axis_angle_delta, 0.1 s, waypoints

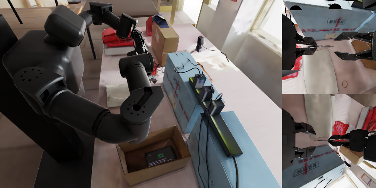R 408 56 189, 39 49 -78, 92 -15 37, 55. L 430 169 173, 29 -34 -89, -92 14 -36, 10. Camera 242 -593 788, 12 68 -72, 98 -17 0

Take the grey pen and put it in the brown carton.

right position: 0.1 0.0 0.0; gripper: 5.4
left position: -1.1 -2.8 2.2; rotation: -0.16 -0.98 0.12 0.5; gripper: 0.0
